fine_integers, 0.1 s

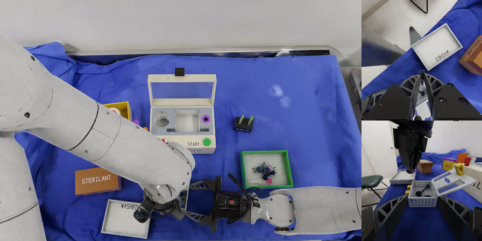R 189 -2 22, 16 95 -27, 99 -17 0, 60. L 171 87 69, -17 15 -97, 65 76 0, 15. Camera 115 21 825, 37 0 -93, -1 -100 0
18895,-159,2183,-15497,-13079,-11722,5993,17069,8688,6874,-10184,-27396,-1255,1480

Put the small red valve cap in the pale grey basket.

18886,-163,2185,-15498,-13065,-11711,1903,18702,5742,6076,-5476,-28191,-550,0
